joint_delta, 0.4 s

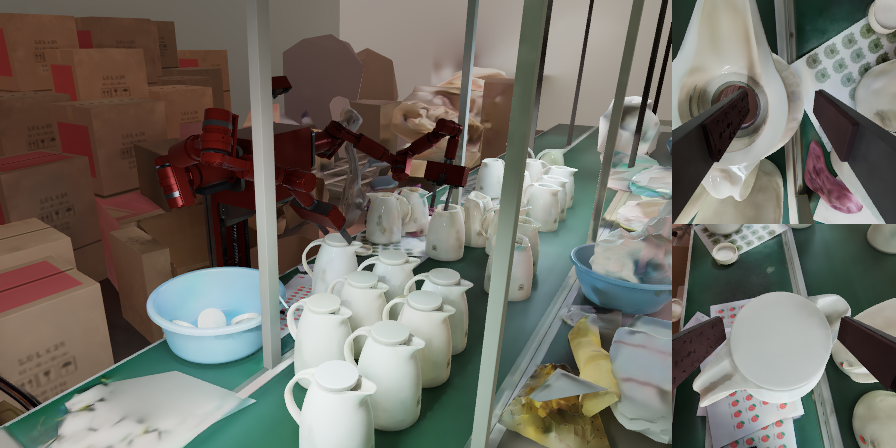R joints 19 75 -23 -102 105 28 0, 321 -37 224, 10 65 -76, 99 -16 0, 94. L joints -139 -49 108 -85 -70 120 72, 430 513 192, -3 -30 -95, -100 9 0, 52. Camera 1133 -1244 794, -53 78 -34, 83 56 0

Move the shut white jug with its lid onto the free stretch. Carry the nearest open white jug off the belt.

R500502497499496496504445 L504499500498501498499448
